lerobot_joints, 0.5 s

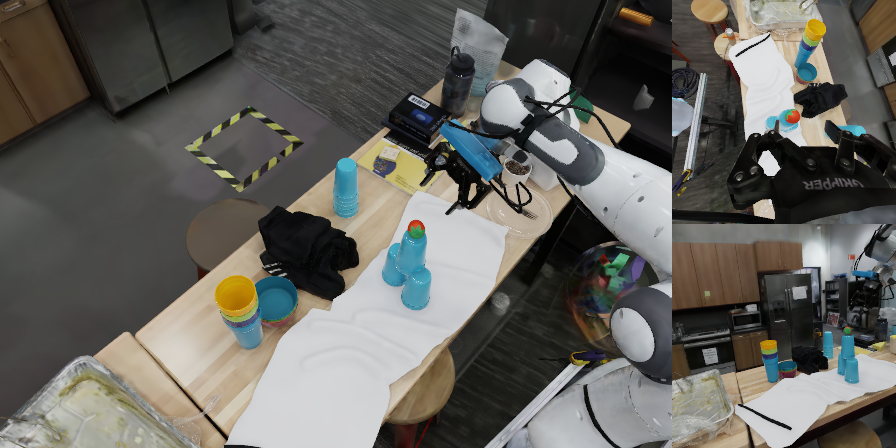R joints -9 -13 -18 -119 31 101 57, 480 -102 360, 18 54 -82, 98 -7 16, 80. Camera 79 520 1262, 44 -38 -81, -66 -75 0
{"j1.pos": -9.2, "j2.pos": -12.6, "j3.pos": -17.8, "j4.pos": -118.9, "j5.pos": 31.0, "j6.pos": 100.6, "j7.pos": 57.3, "grip.pos": 90}

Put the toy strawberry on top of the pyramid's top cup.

{"j1.pos": -9.4, "j2.pos": -11.4, "j3.pos": -18.2, "j4.pos": -117.1, "j5.pos": 30.9, "j6.pos": 98.3, "j7.pos": 57.9, "grip.pos": 90}
